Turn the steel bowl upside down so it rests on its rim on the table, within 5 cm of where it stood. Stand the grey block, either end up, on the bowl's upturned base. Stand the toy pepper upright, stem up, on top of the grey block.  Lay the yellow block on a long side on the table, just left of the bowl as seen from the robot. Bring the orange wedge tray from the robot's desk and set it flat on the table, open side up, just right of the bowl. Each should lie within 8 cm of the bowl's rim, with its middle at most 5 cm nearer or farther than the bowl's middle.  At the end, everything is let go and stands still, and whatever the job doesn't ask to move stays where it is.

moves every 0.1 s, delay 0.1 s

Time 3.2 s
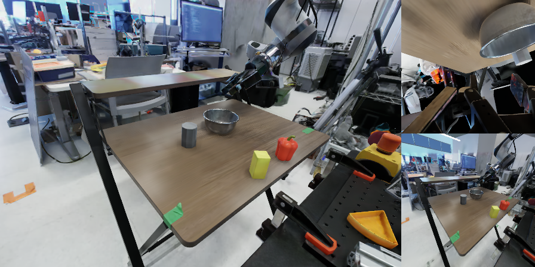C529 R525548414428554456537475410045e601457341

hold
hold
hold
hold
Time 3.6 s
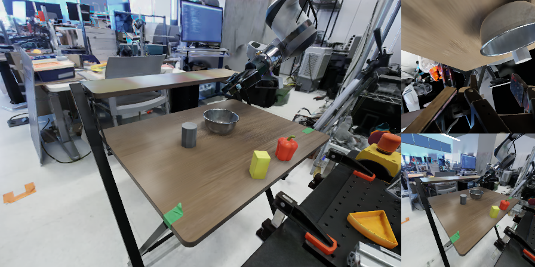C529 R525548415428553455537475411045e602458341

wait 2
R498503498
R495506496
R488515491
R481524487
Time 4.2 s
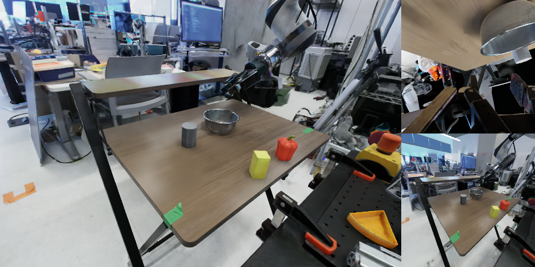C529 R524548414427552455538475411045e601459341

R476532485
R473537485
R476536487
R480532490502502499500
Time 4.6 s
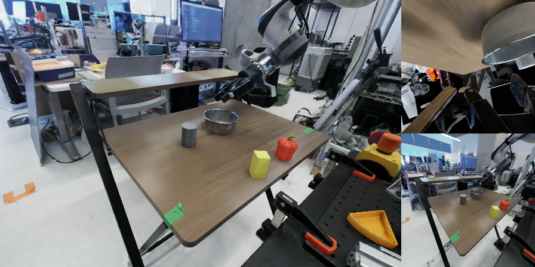C529 R517557409428551453539474411045e599463341

R486525494502502499500
R490519497502502499500
R494514499502501498500
R495510501503501498500
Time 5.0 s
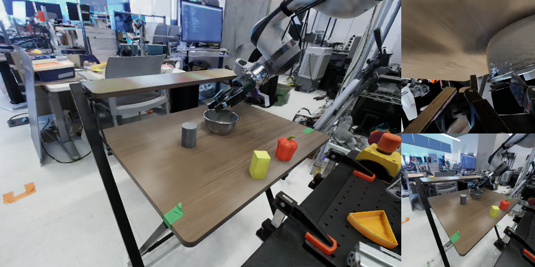C529 R514562407427550454538474411045e597466341

R496507502503501498500
R496506503503501498500
R497506502502501498460
R497506502502501498460
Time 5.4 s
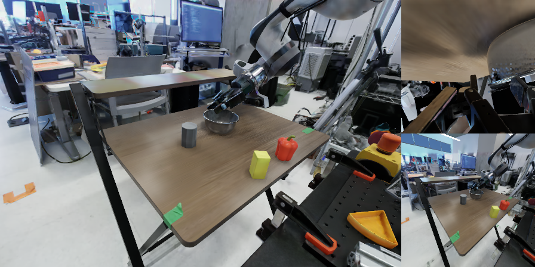C529 R513563406427551454538474411043e596466341

R497506502502501498460
R497505502502501498468
R498504500501501499478
R500502500501500499487
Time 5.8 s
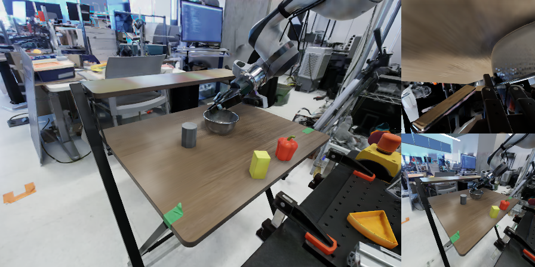C529 R512564407427552455537476411009e596466341

R502496499498502498492
R503491499495504497492
R504479497486510493492
R504466494477515489492
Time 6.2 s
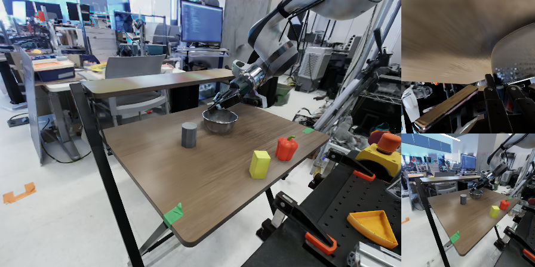C529 R512564407427552456535472410009e596465340

R507459489467522485492
R509456484459526482492
R513462477452529480492
R515469472449530479492
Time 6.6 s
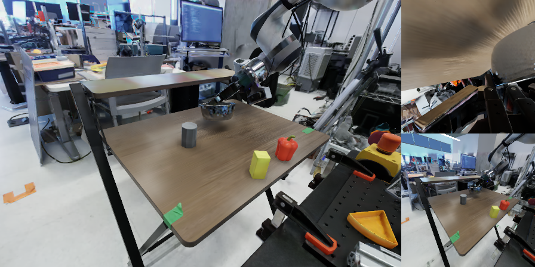C529 R512556407424549457507440420009e596459340

R516475468447530479492
R517479466445529479492
R517480465445529479492
R517480465444528479492
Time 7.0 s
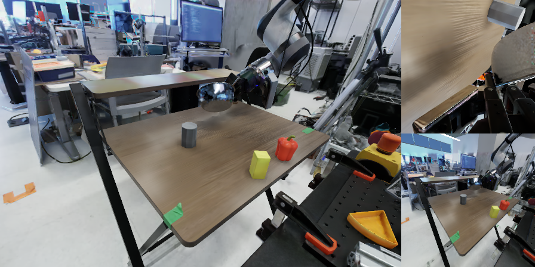C529 R514554401421544458472412462009e597452338

R516479464443527480492
R516478464443527480492
R516478465442526480492
R516477465442525481492
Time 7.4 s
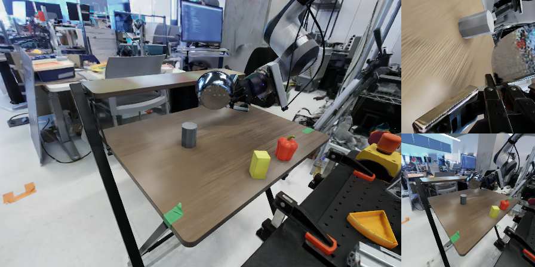C529 R517554393417538459451415521009e598446337

R516477466442524481492
R515477467441523482492
R515479468441522482492
R514480469441521483492
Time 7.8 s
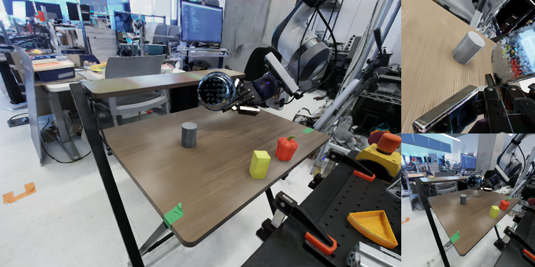C529 R520553387415533460448446566009e599443336

R512482472442520483492
R511483474443518484492
R509486479447516486492
R508488482451514488492
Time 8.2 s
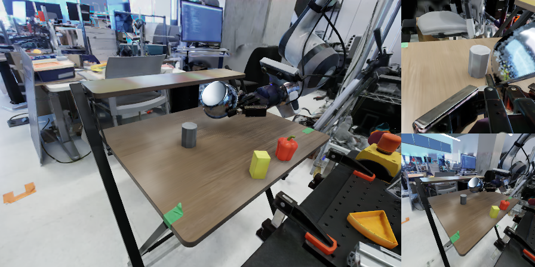C529 R523554380412526461461505592009e601441335

R506492487460512491492
R505497490466509493492
R503502492475506496492
R502505494482504499492
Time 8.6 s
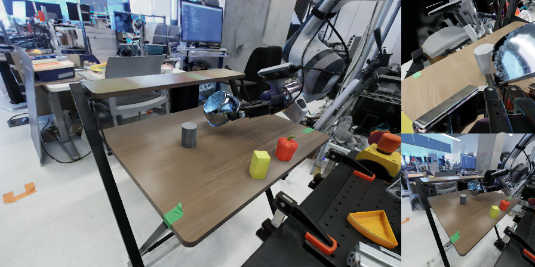C529 R525556377410524463473537589009e601442336

R501504496488502501492
R500501498491501502492
R499495501493501502492
R499491502494501502492
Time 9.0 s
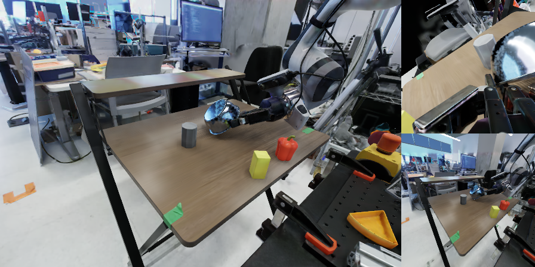C529 R525560376410523463475542587009e601444337

R499488503494501502492
R499488502494500502492
R499488502494500502492
R499488502495500503492
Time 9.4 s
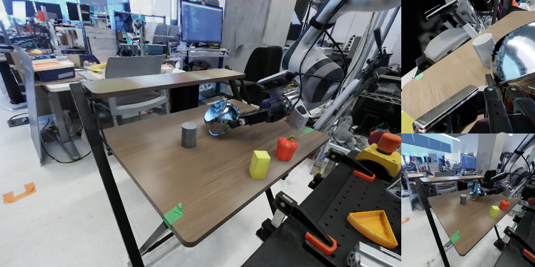C529 R525560376410523463476543587009e601444337

R500490501496500502492
R500493500497500502492
R500496499
R499498499
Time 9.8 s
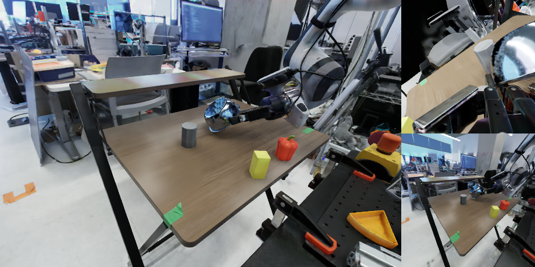C529 R525557377409519463475546585009e602444337

hold
R499501499
hold
hold
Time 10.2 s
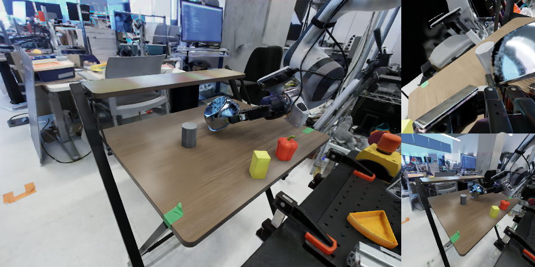C529 R525557377409519463475546585009e602445337

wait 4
R500502499
R500503499
R500506500
R500508500
R500508500
R500508500
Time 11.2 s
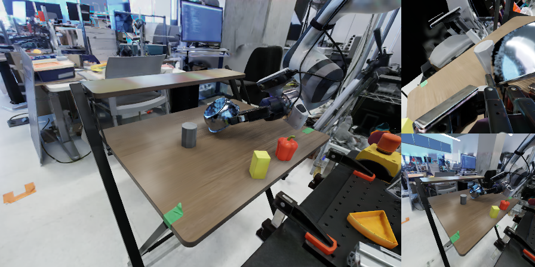C529 R525559377409519463475547585009e602446338

R500506500501500500536
R500504501501500500536
R500502501501500500534
R500502501501500500525
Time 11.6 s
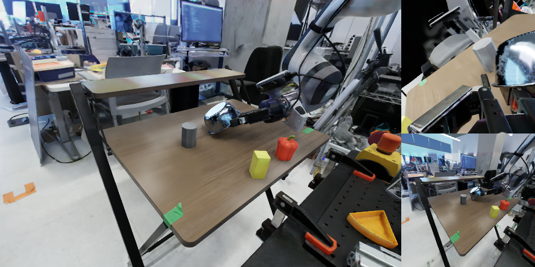C529 R524560377409519463475547585029e602447338

R500502500501499499516
R500502499501499499507
R502505500503499498500
R503508500506499497500
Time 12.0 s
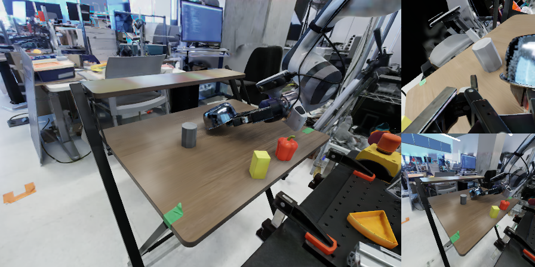C529 R525560377409519463475547585045e602447338

R508514502513497494500
R513520503519496491500
R518520503524494488500
R521516503527493486500
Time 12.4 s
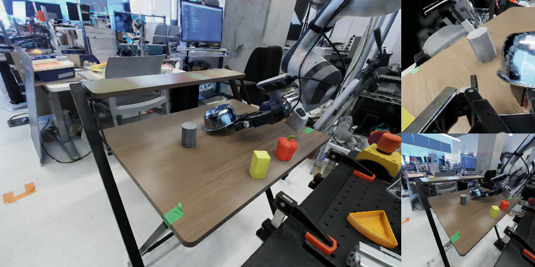C529 R527564378411527463475539589045e602446338

R525509502527491484500
R529503500526491483500
R534498500523491483500
R537495500521492484500
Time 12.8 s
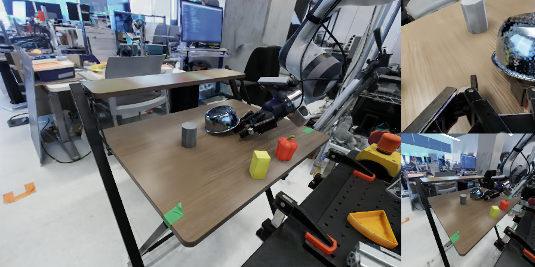C529 R534570382420550466471518594045e599441334

R539493500519493484500
R539491500517493484500
R531480497516492482500
R523468494516490481500
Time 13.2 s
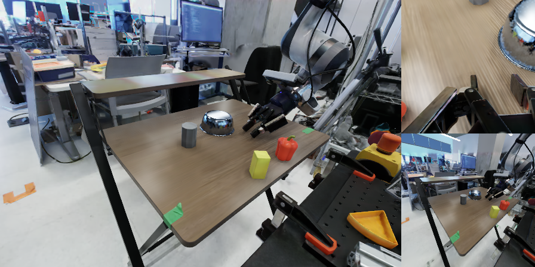C529 R544570385431566470467507594045e596433329

R504452488514487478507
R488439483511486476507
R468433477509484475514
R454433473508484475508
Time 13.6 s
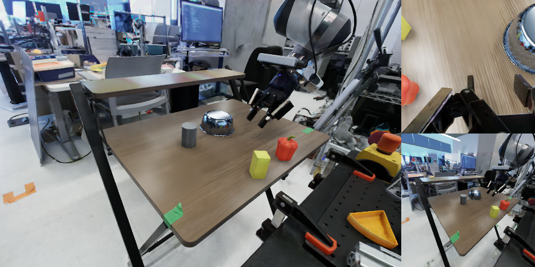C529 R542558384453583469452505588054e591423319

R445444471510484476514
R441454473512484477507
R438474475515485479512
R436490478518486481505
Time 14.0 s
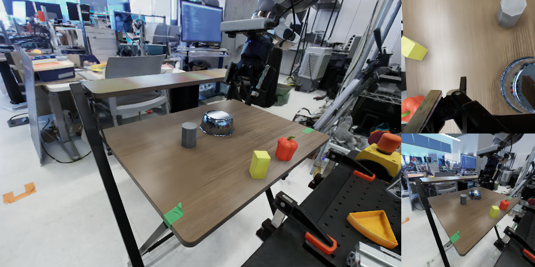C529 R522542376480594472438510578069e583416306

R439506481519488485507
R443517485520489487500
R454524491518491490500
R463527496516492493500
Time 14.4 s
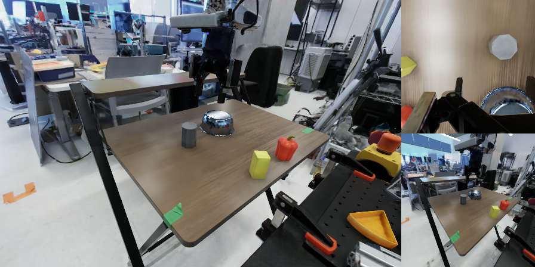C529 R503544368496599489429505570076e574418298

R476523501512495495500
R485516504509497497500
R493507506506499498500
R497501506504500499500
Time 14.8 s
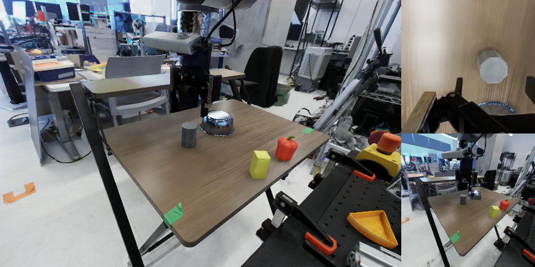C529 R497551367500600498425501566076e567423295

R499497505
R500497503
R500497502
R500498501
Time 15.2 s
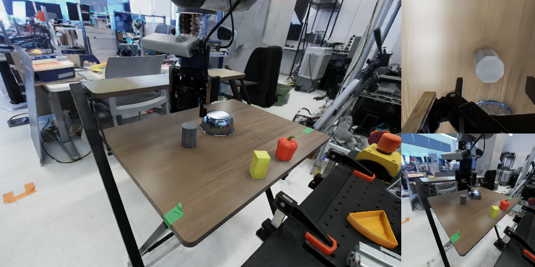C529 R496551368500600499425501566076e567423295

hold
hold
hold
hold
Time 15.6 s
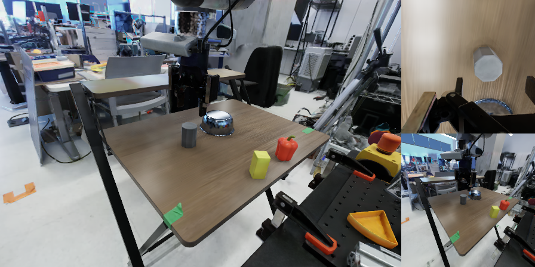C529 R496550368500600500425500566076e566423294

R502501500
R502501500
hold
hold
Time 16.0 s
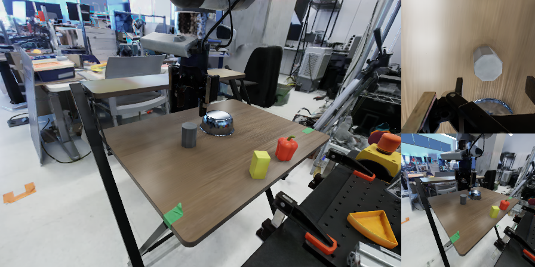C529 R496551368500600501425500566076e566423294

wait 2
R500503498
R500507497499499500500
R499517496499498500500
R497527496499497500500
R496534496500497501500
R496538497499497501500
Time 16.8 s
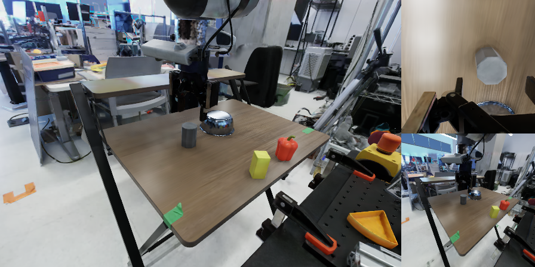C529 R497556368502600501425500566076e564426295

R497532499
R497525500498498502500
R495515502498499502500
R493508502498499503500
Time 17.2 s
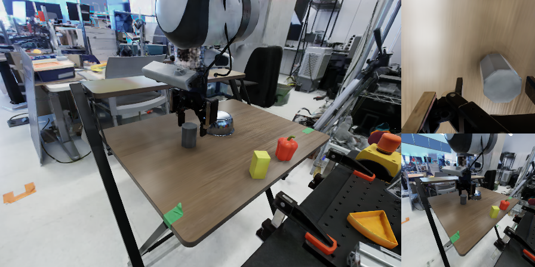C529 R498565367503600502424501565076e562430296

R492503501497499503500
R492501501497499503500
R492500501497499503460
R492501501497499503460
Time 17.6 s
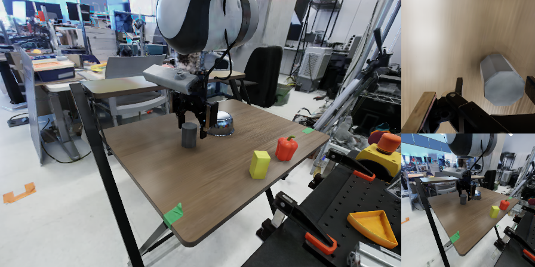C529 R498566367503600502424500565074e561430296

R493501500497499503460
R494501500497499502460
R496501500498499501460
R498501500499499500460
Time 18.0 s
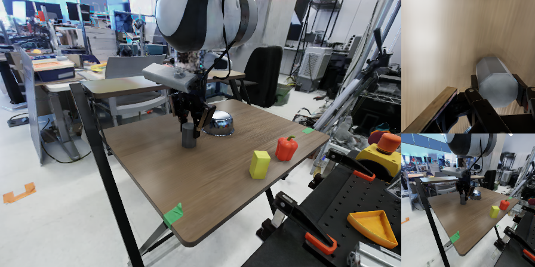C529 R496566368500600501424500565042e562431297

R500494499499499500460
R502487499499499499460
R507466505499498499460
R513447511499498499490
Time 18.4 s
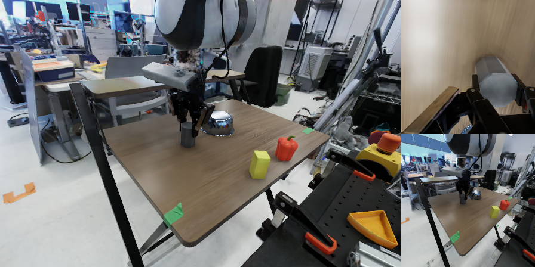C529 R495565368500600500423500564041e563430298

R525434524499496499490
R536429534499495499490
R547442543499494499490
R553457548500493498490
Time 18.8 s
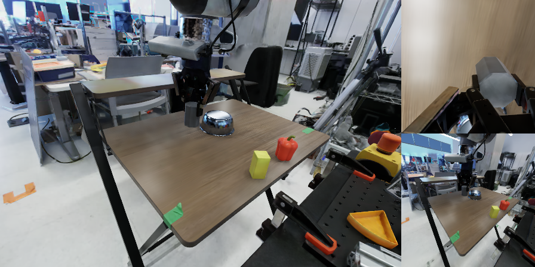C529 R500548378498600499420499561041e568425300

R552481547501493497490
R548499543501494497490
R537512533501495496490
R527520525502496496490
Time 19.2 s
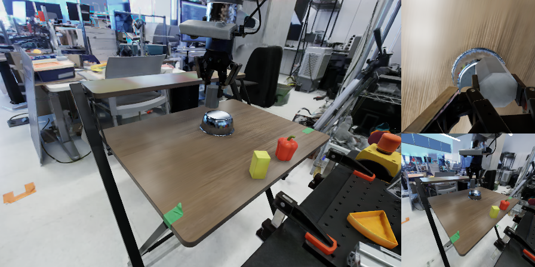C529 R513544391497600499418499557041e574423304

R515519515502497497490
R506515508502498498490
R501508505502498498490
R499501504502499499490
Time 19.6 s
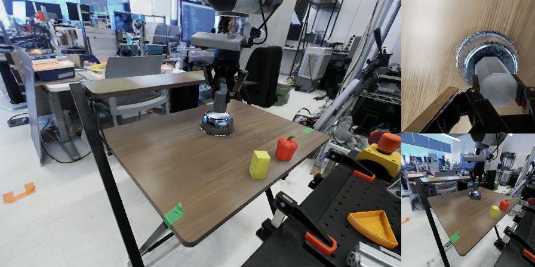C529 R519551395499600498416501555041e574426308

R500498504
R501497504
R502497504
R502498503
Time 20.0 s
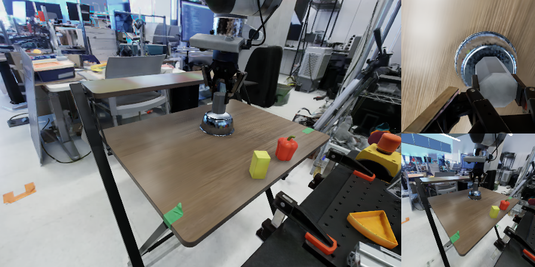C529 R518550396499600498416500554041e573426308

R502498503
R502498502
R502499501
R502499500
hold
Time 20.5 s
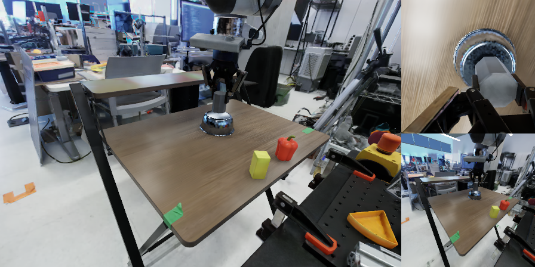C529 R518550397500600499415500553041e573426308

R501499499
R501499498
R501499498
R501499498
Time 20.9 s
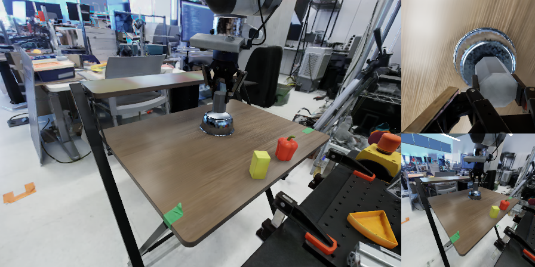C529 R518550397500600500416500554041e573426308

R501499498
R501499498
R501499498
R501501499
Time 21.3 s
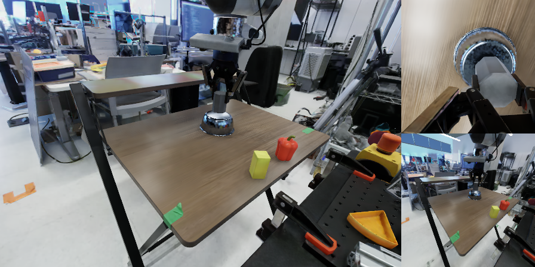C529 R519551397500600500416500554041e573426309

R500502499
R500506501
R500510503
R500511504
R500512505
R499510504501500500540
R498509504501499500540
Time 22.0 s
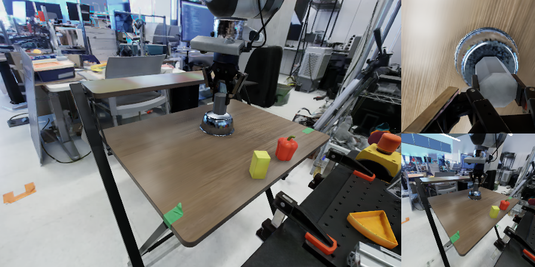C529 R519552397500600500416500554041e573427309

R498507503500499500540
R498506503500499499535
R499500503500500499526
R499494503500500499517
